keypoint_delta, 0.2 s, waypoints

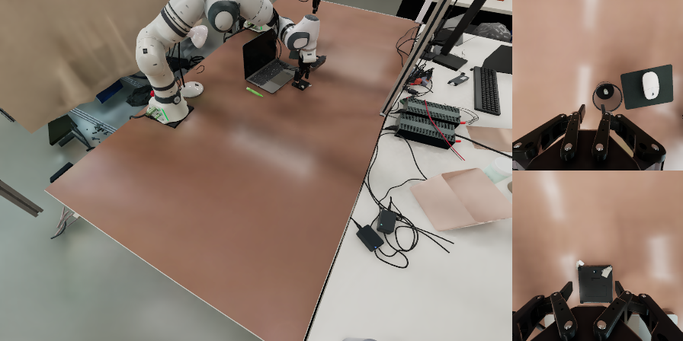R 256 856 1207, 2 100 0, -65 1 -76, 86. L 387 709 1781, 0 100 1, -42 0 -91, 36. Camera 878, -1 83 56, 100 2 0

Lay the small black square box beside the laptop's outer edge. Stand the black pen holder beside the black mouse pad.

R494436500499502502494500495 L500500500502500504498500496
